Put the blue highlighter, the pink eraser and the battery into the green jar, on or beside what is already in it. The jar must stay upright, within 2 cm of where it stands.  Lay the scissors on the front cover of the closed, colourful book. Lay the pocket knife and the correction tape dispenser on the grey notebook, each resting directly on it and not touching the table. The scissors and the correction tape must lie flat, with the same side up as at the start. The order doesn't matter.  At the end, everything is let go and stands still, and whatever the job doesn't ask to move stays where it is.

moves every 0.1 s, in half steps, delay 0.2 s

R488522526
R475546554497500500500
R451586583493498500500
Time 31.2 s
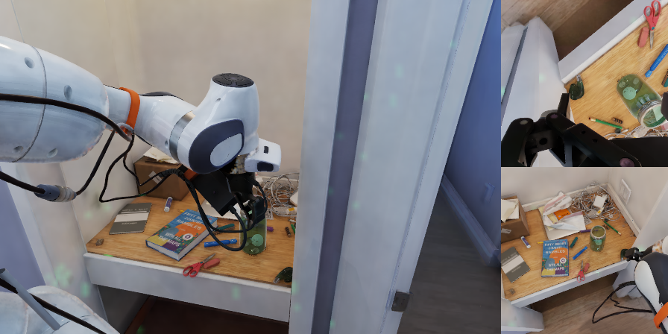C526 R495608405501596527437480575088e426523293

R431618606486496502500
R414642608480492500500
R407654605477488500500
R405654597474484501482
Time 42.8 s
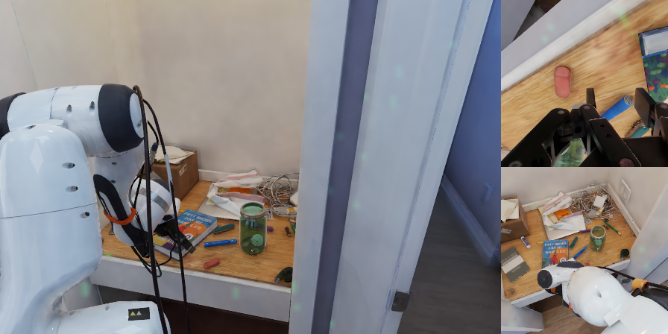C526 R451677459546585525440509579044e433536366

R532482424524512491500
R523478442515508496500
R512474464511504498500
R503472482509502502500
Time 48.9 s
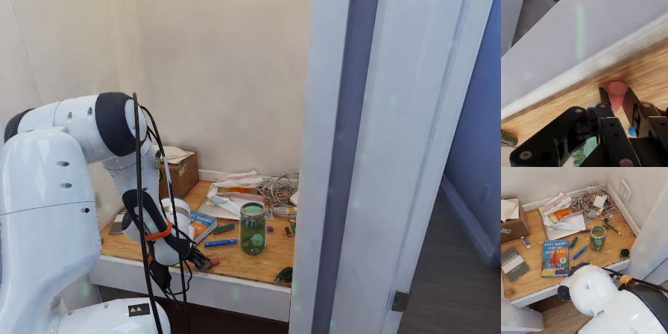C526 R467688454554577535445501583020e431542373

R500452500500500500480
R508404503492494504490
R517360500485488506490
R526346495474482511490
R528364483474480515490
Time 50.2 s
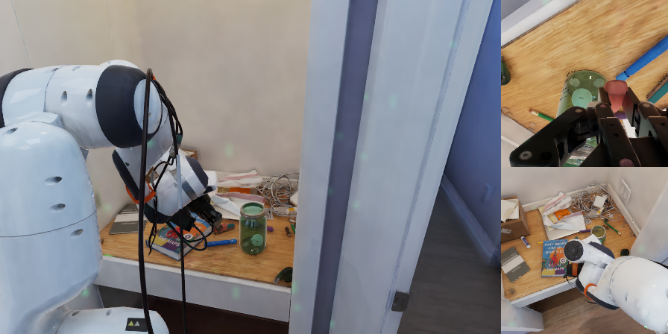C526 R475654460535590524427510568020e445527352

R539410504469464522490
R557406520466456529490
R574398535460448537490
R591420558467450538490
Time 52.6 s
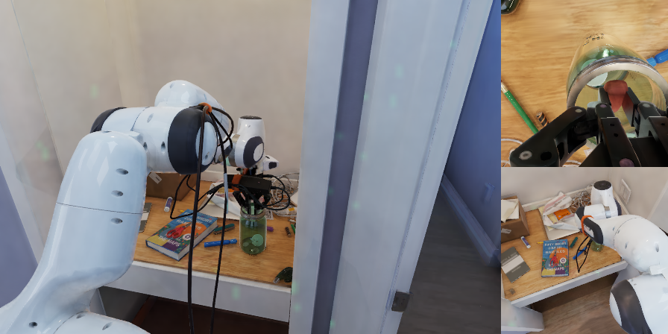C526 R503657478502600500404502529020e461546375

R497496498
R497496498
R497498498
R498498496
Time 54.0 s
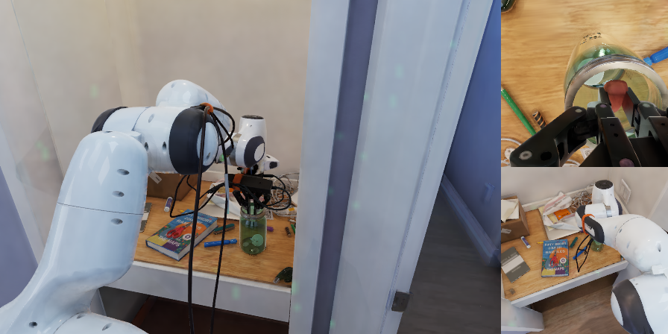C526 R503656478500600500404500528020e461546374

R500502497500500500514
R500502497500500500509
R500502497500500500509
hold
R498464493
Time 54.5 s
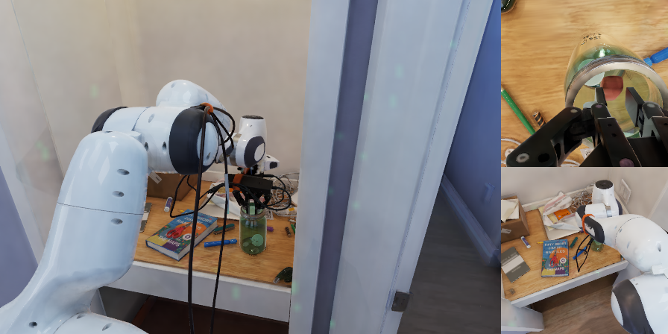C526 R503656478500600500404500528027e461546374

R496428489
R503400492500496500500
R511386498500490500500
R550412527502472497500
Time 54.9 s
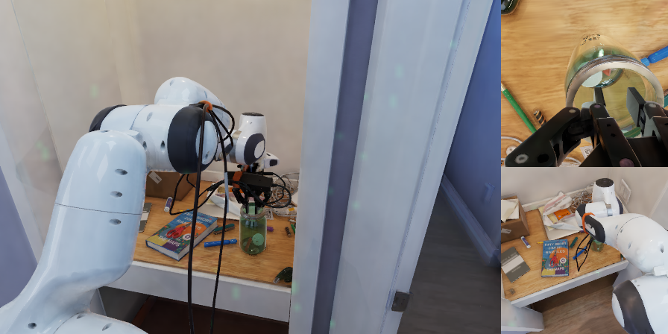C526 R502652477500600500404500528028e461545373

R584446558505456494500
R618504583510438487500
R639552601513426482500
R640602607514424478513
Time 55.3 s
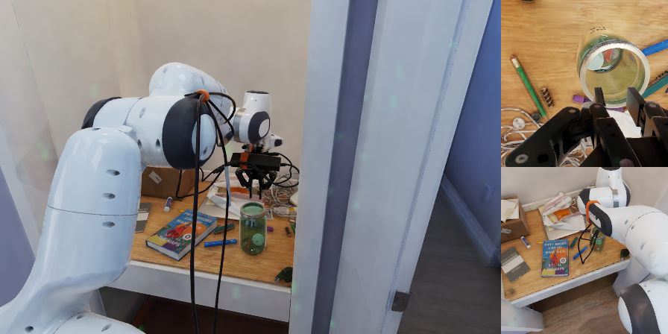C526 R508637479500600503401499514028e462543370

R636632609516424475513
R612656591517444478511
R589666574517464480500
R556646549514480485500
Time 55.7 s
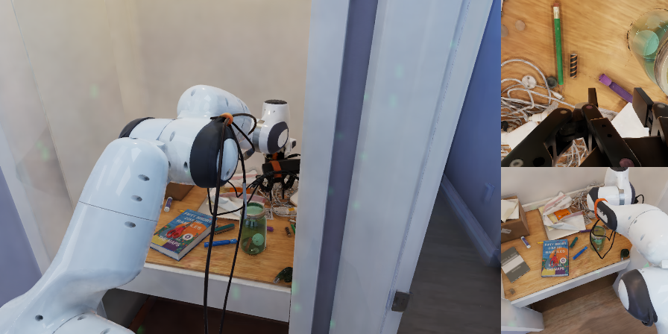C526 R526648488506599511403508478041e470554377

R532622531510488487500
R515572526507492490500
R508534523505494494500
R507510520504496495500
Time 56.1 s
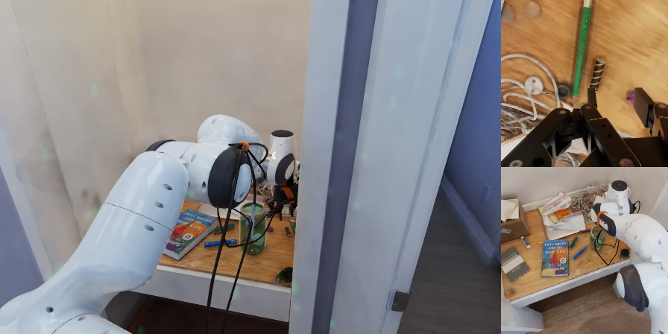C526 R534669492510598516406514469042e476566382

R508502519504496495500
R508502519504498495500
R510504517504498495500
R506506515
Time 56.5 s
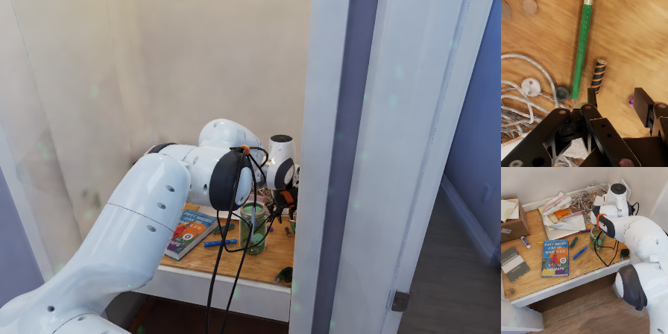C526 R534671493510598517406515468042e476567382

R506508512
R506510509
R505508506
R502506504
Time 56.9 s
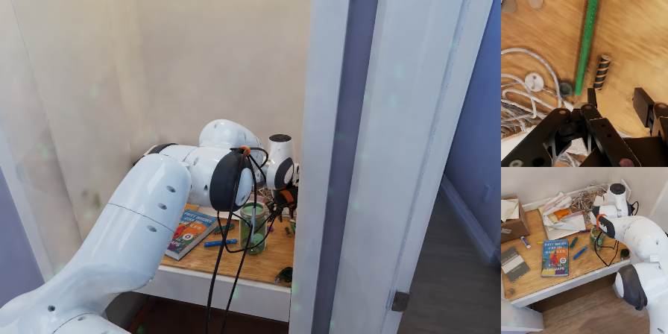C526 R535671494511598518407517467042e476568383

hold
hold
hold
hold
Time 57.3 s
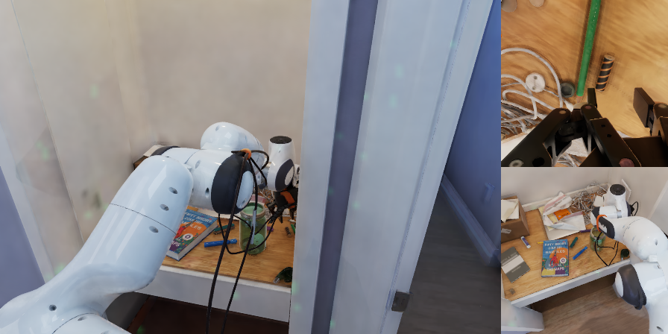C526 R535672495512598519407517467042e477569383

hold
hold
hold
hold
hold
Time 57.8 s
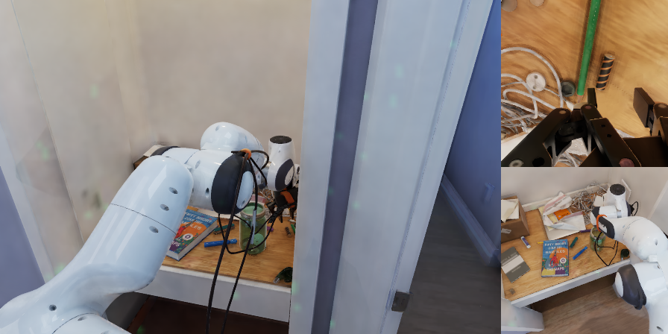C526 R535672495512598519407517468042e477569383

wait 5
R505516496504506505482
R511532496507514510482
R514548491514524518485
R518558489519532522495
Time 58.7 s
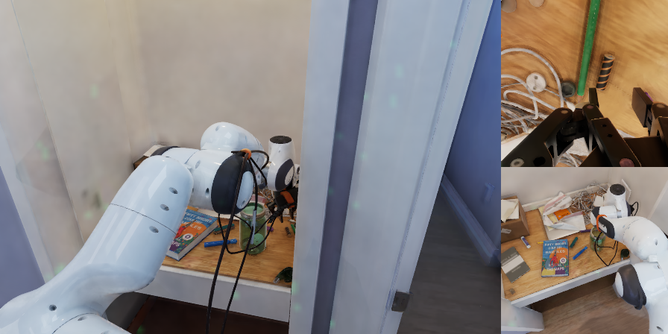C526 R535673495512598519406517469034e477570383

R515566496517526520500
R508570506512518514500
R499560514508510509500
R496550522508506506500
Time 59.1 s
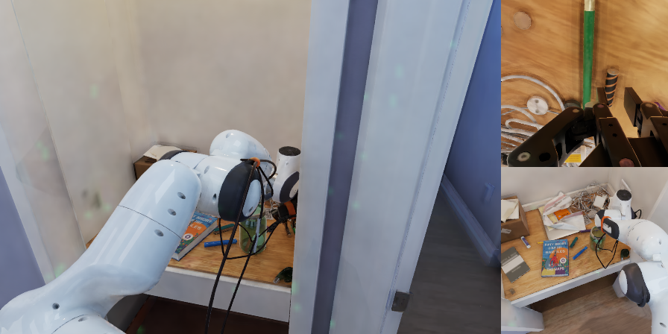C526 R538680493507597523402511482023e480573382

R498534523506504505500
R502524521506504505500
R504514518505502504500
R505508516505502504500
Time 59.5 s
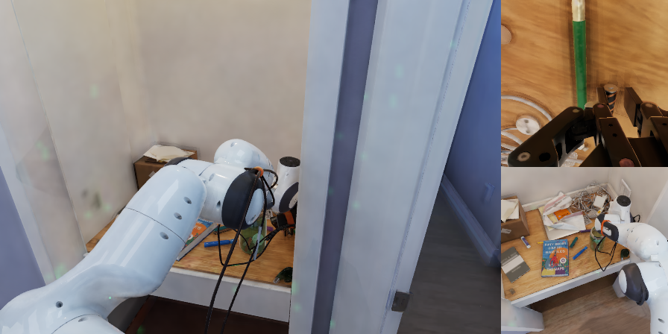C526 R537688493506597524402509485023e482577383

R504504515505502504500
R504504515505502504500
R503504512505502504500
R503504512
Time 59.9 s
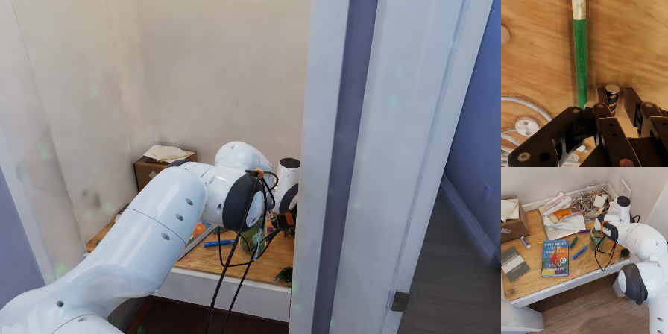C526 R538689494506597524402510485023e482578384

R503506510
R502504507
R502502504
hold
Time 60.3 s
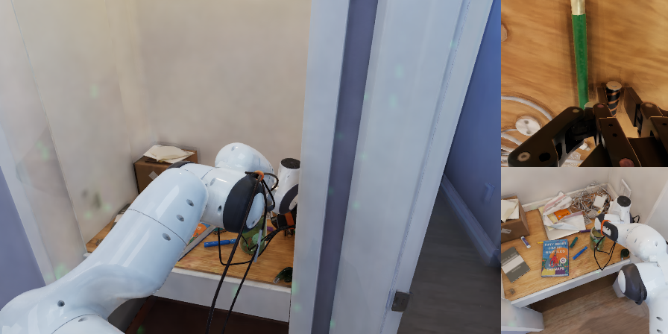C526 R538689495505597526401508487023e482579384

hold
hold
hold
hold
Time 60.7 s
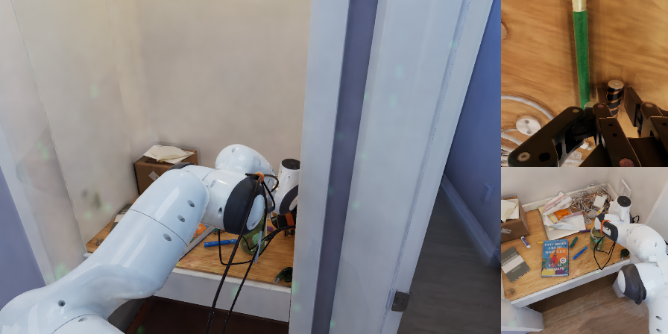C526 R538689496504596526401508487023e482580384

hold
R500500497500500500476
R500500497500500500476
R500500497500500500479
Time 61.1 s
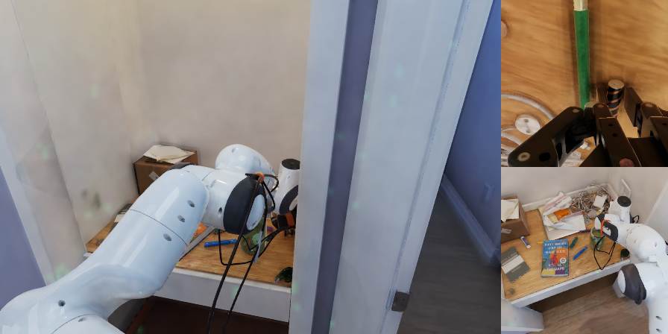C526 R538689496504596526401508486022e482580384

R500500497500500500486
R498476496500500500486
R498452496500500500486
R494404495495490496490
R490362490492480494490
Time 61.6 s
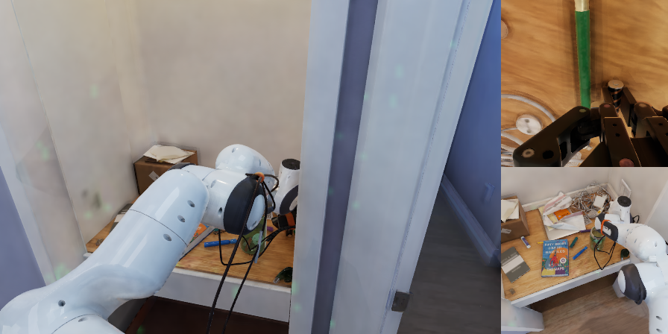C526 R538689496504596527401508486014e482579384

R477334478480462487490
R468324469469448482490
R454328458460438477490
R446338455455436477490
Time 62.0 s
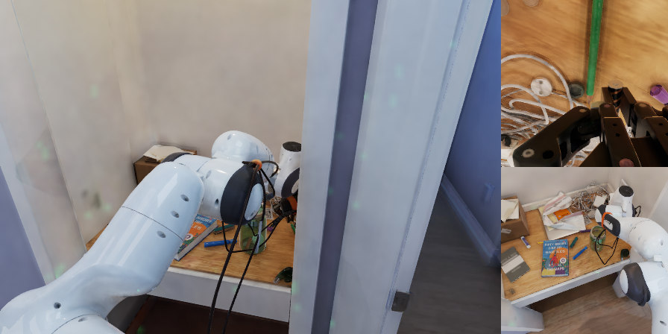C526 R538672497505597525404511474014e480572382

R435356447454434478490
R428368439454432478490
R411400426456434479490
R398426416458436483490
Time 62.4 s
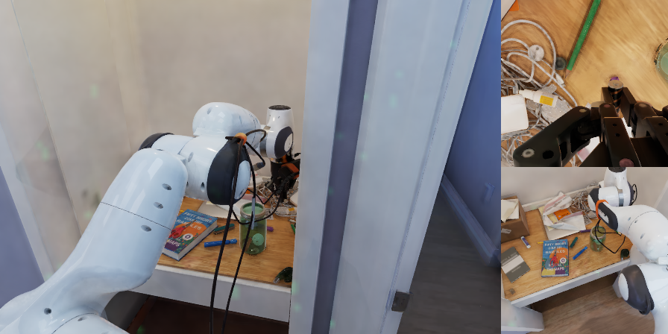C526 R529648492508599508420511441014e474561380

R393462410465450487490
R392488404473464490490
R425512419482478491490
R456524435487488490490
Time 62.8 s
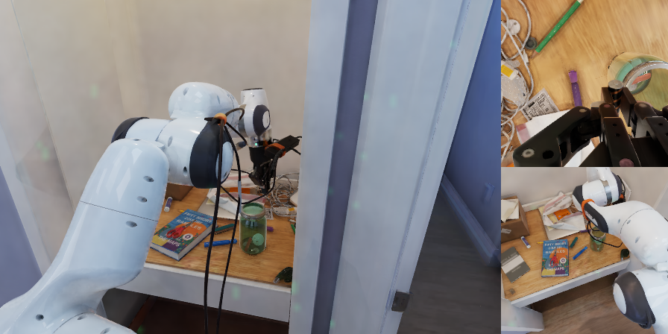C526 R513638486514599494442503418014e467553378

R488544456493496492490
R503558470498498493490
R510566477499500492490
R513568482500500490490
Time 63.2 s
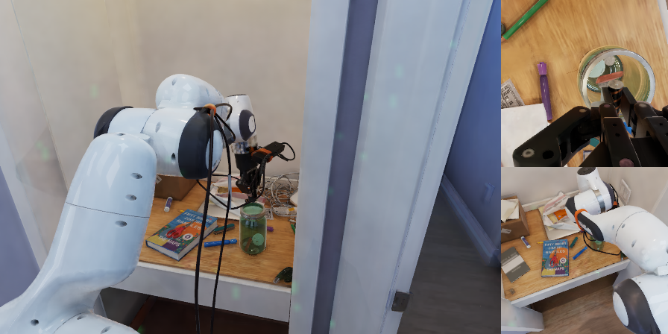C526 R504643479514598489449498414014e463548375

R512558484500502490490
R510546483502504491490
R511526486502504491490
R513508490502506491490
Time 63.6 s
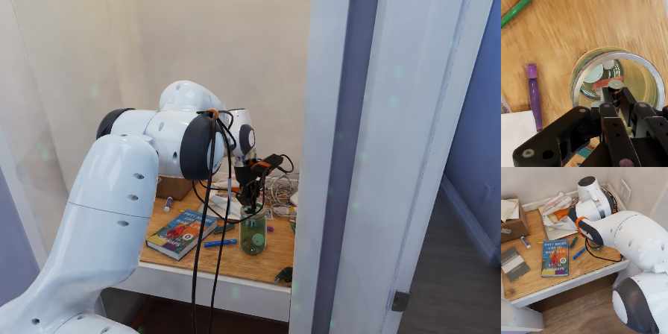C526 R503653477514598489450497413014e463549376

R513498492502506491490
R513494492502506491490
R512494494502506491490
R512494494502506491490
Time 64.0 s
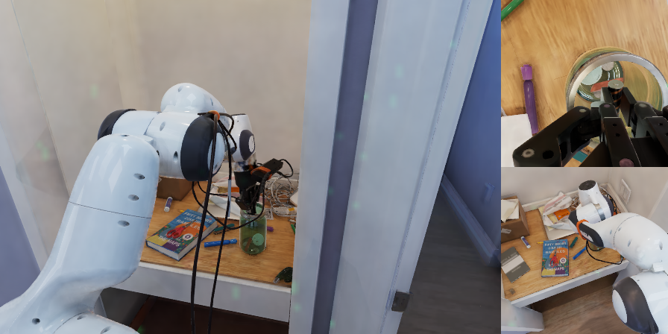C526 R503656477514598489451497413014e464549376

R510496493500504493490
R506496492
R503496492
R499494494
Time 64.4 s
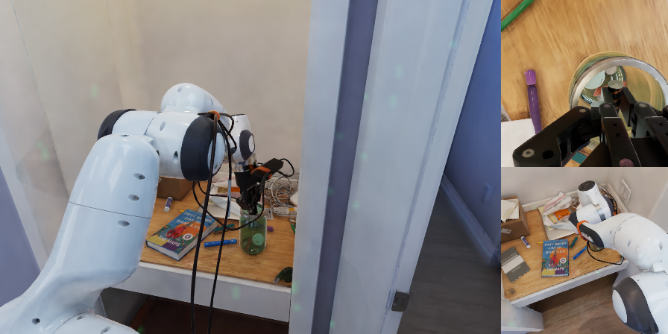C526 R505656477517598489449499414014e464549376

R498494496
R498494499
R498498499
hold
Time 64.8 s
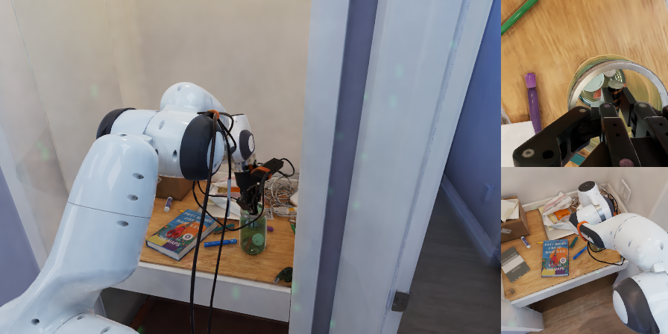C526 R505656476518598489448500414014e463548375

hold
hold
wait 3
R500500503500500500514
R500500503500500500508
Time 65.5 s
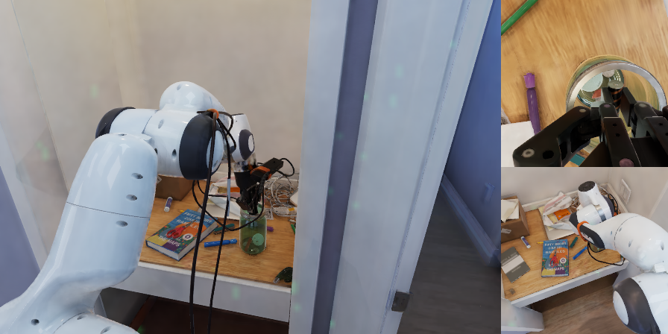C526 R505655475518598489448499414014e463548375

R500500503500500500508
hold
R500470503
R500442503
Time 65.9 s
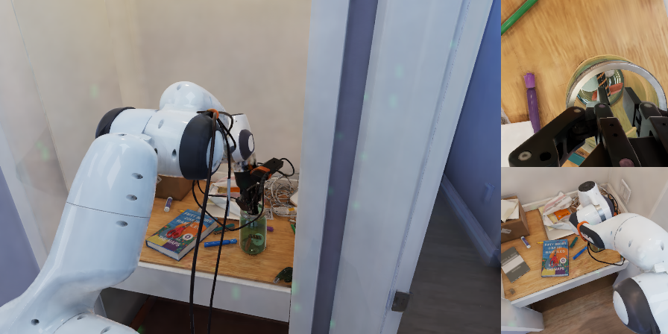C526 R505655476518598489448499414021e463548375

R490418500500498500500
R479406494498496499500
R449424492501486496500
R420448493500476493500
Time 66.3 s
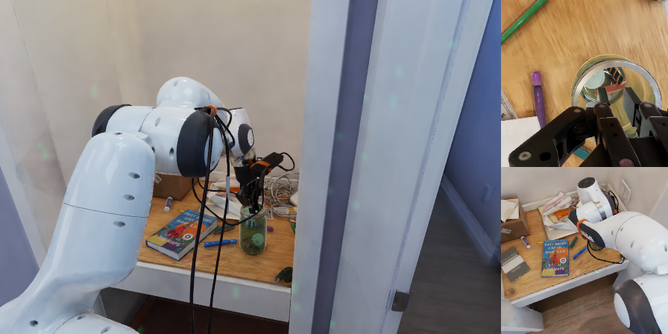C526 R505649476519598490448501414022e462546373

R396496492502458484500
R380532493502446477500
R382568492504438471518
R387586488502436467518
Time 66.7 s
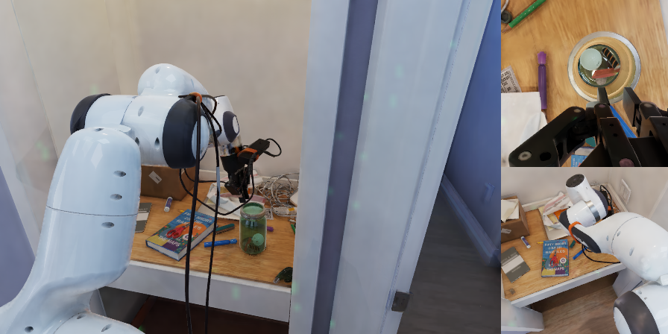C526 R494641479526596495460506409022e457541370

R399598485502436464516
R410602483501438461506
R419604482499448464500
R424610485498456469500
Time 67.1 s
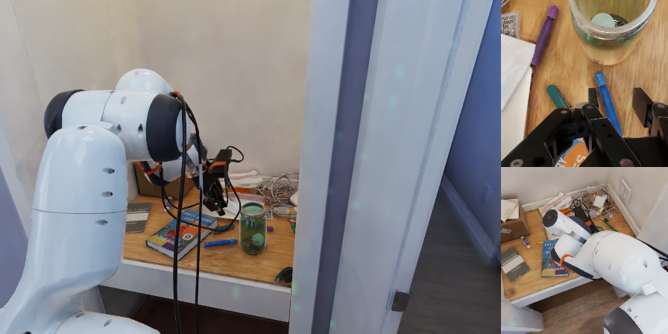C526 R477654479543590508495512401040e449539370

R434596491498472479500
R447582498500486487500
R471550506502494494500
R492524511
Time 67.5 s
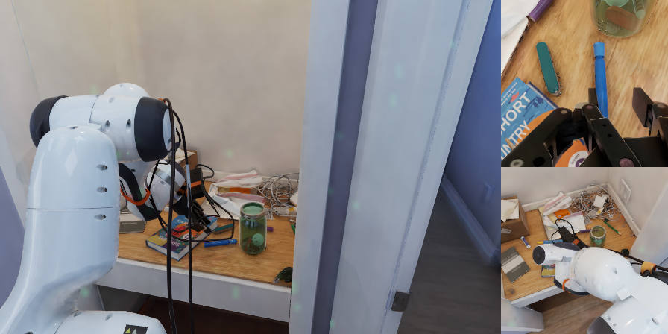C526 R464669476554582518519509402040e443541373

R505508514
R509502514
R506502515
R503504512
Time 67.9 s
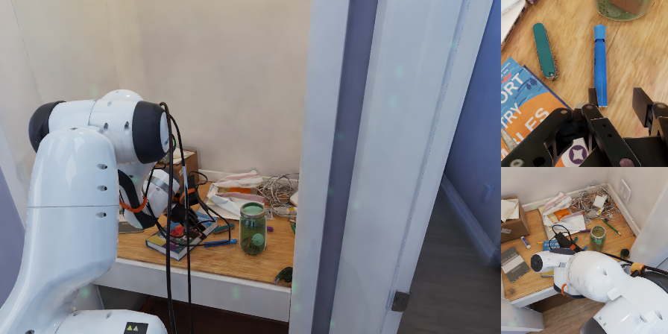C526 R461673475555582519521509403040e441543375

R502504511
R502504511
R501506508
R501506506
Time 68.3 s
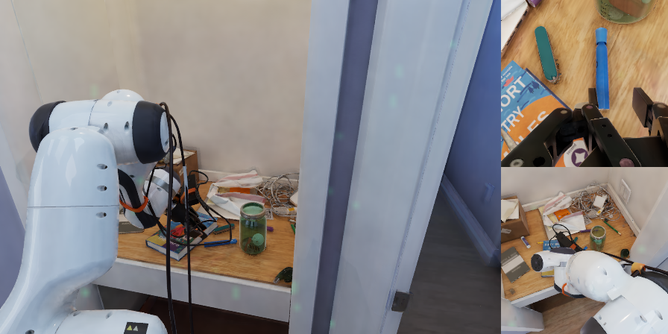C526 R461673476555581520521510403040e441543375

R500506503
hold
hold
hold
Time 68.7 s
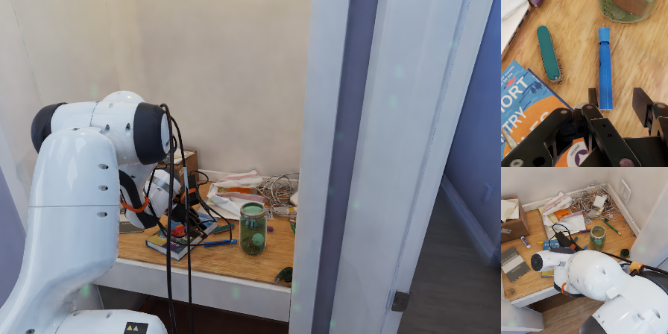C526 R461674477555581520521510403040e441544376

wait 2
R512518504499502502500
R522538511499504502500
R534560515
R543574519499504502500
R538570519
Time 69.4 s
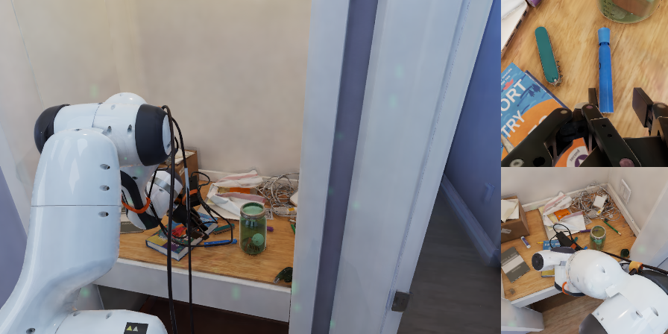C526 R463676477555581520520510403040e441546377

R531558518
R518538516
R510524513
R503510510
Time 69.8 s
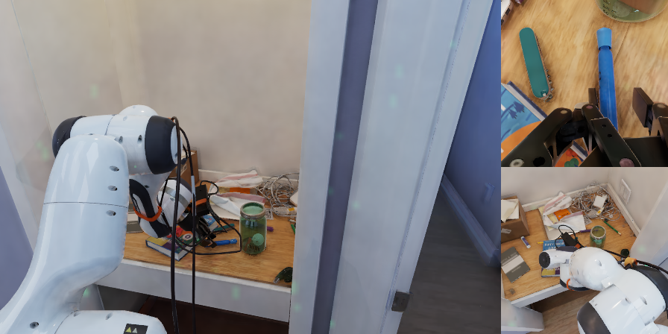C526 R469685478555582518518509402040e443552382

R500504507
R499500504
hold
hold
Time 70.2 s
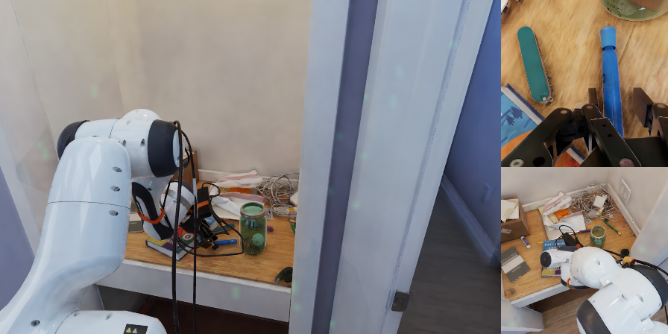C526 R470688479555582518518509402040e444554383

hold
R499502502502500501460
R500502500500500500460
R500502500500500500462
R501500498500500500472
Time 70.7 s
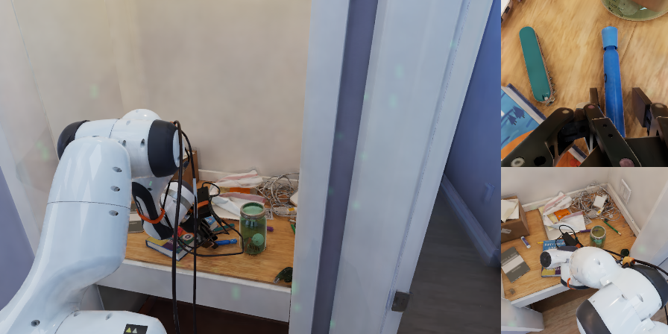C526 R470687480555582518518510402032e444554383

R500500500500500500482
R500500500500500500483
R497474500500502500483
R494450501
R484400501512514507490
R472356497522526511490
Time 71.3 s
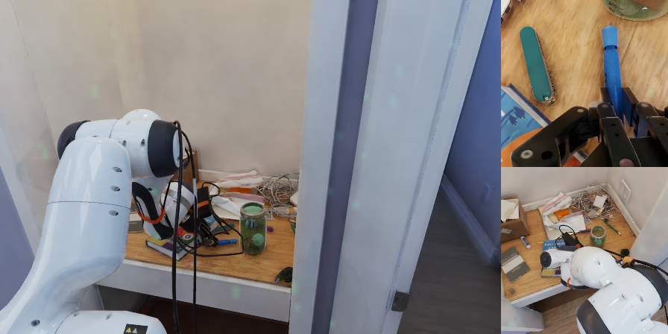C526 R470687480555582519518510402017e443553383

R462330487538546523490
R457324471548562533490
R463336455555574541490
R468348449557580547490
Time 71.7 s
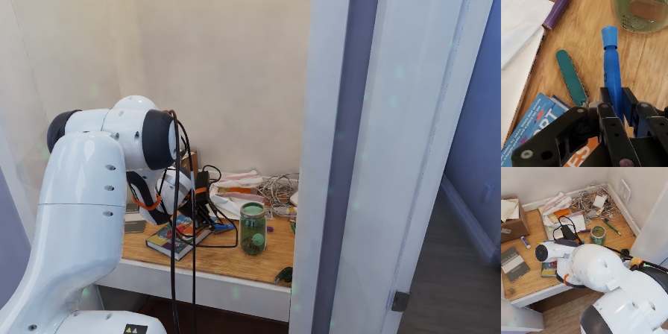C526 R467670486552582525504526404017e443547377

R479360447558582553490
R493366450558584556490
R519372452557584557490
R537376453556584559490
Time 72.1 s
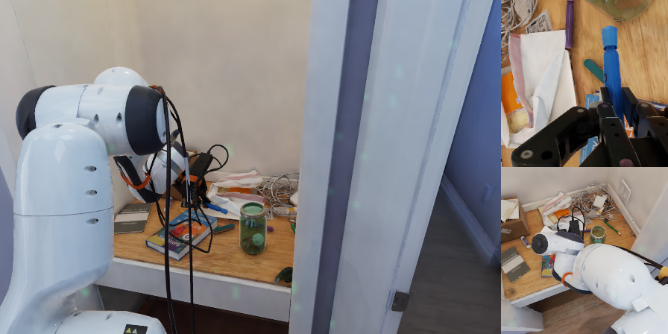C526 R463648486544584532460551423017e444534365

R561392455553584562490
R577404457552584564490
R591424461548584566490
R599440467547582567490
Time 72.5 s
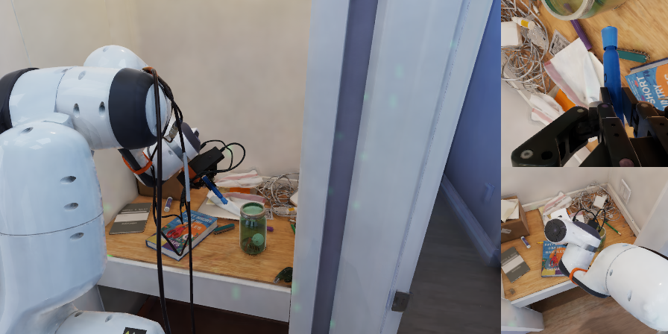C526 R470629485535584542420550466017e446527353

R612458474543578567490
R624472480541574565490
R616496484530556550490
R604518488521538536490
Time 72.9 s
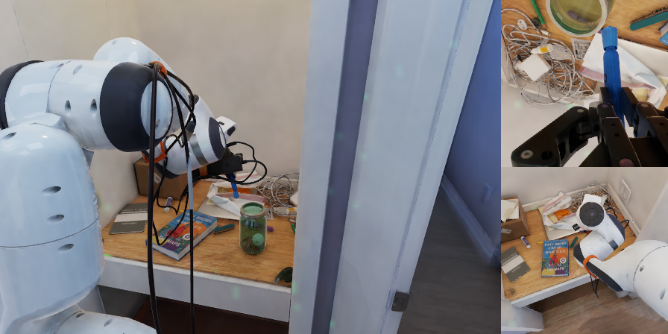C526 R489620484526582550404522514017e450525347

R558552489510518520490
R522576491503506512490
R492590491500498507490
R481594488499496504490
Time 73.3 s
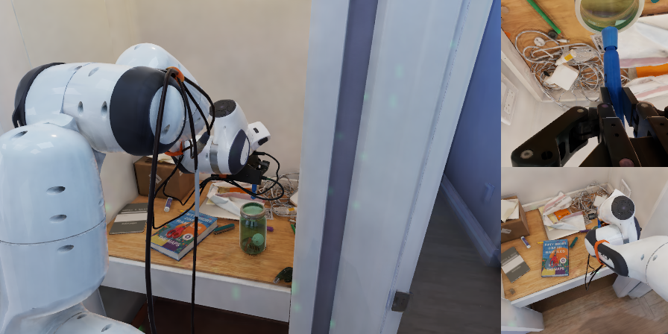C526 R506621482524580555407502538017e454526349

R480594483
R484592481
R486586479
R487582480
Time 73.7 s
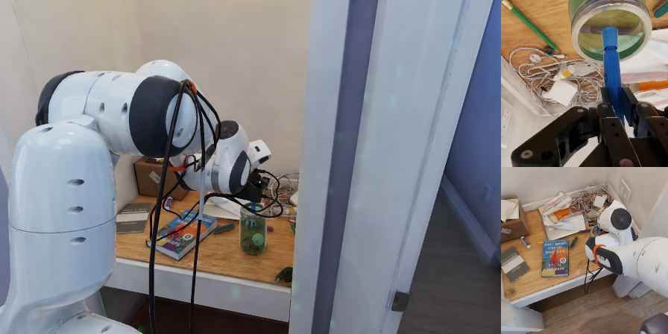C526 R505635481523580555408500538017e457530355

R490570483
R492560487
R494538488
R496520489
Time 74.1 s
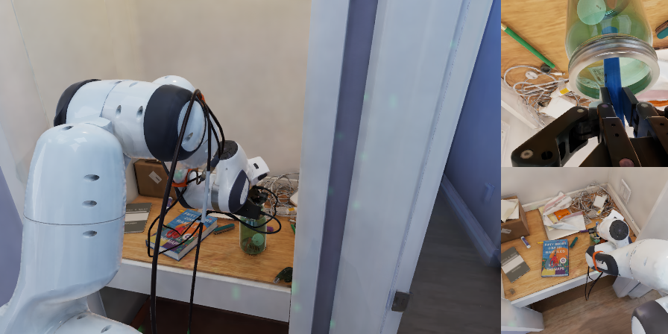C526 R504647480522581555407500538017e459533360

R497506490
R497500490
R497498490
R494498491
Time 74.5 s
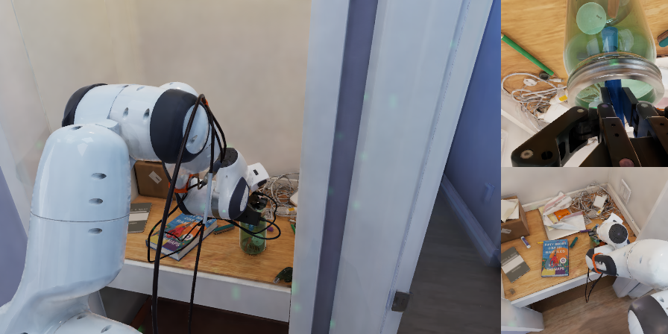C526 R504651480522580555407499538017e459535362

R494498491
R493498492
R494498491
R498496493
